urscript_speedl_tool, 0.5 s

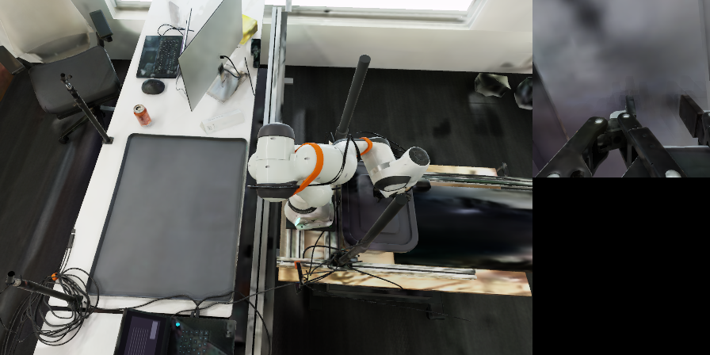R 468 1245 544, 0 100 1, 95 0 -32, 46. Camera 1481, 0 89 46, 100 0 0

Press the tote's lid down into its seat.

speedl(in_tool([0.000, 0.000, 0.005, 0.00, 0.00, 0.00]), a=5)
rq_move(122)
